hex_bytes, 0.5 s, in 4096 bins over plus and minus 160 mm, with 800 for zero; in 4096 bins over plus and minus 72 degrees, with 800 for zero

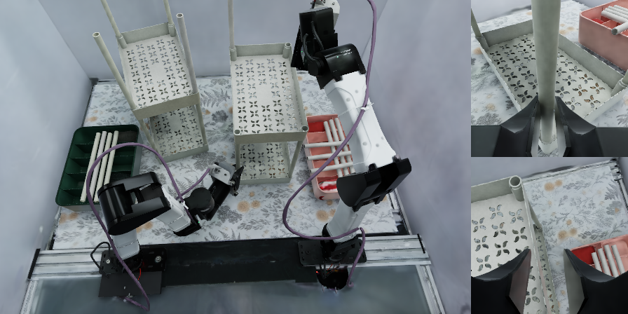R 182 555 623, 13 50 86, 98 5 -18, 34. L -9 811 424, 54 -6 84, 84 0 -54, 15. Camera 929, -2 87 49, 100 2 0

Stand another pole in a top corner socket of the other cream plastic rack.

4D4AD69296085E6A119D1800800800800800800FFF
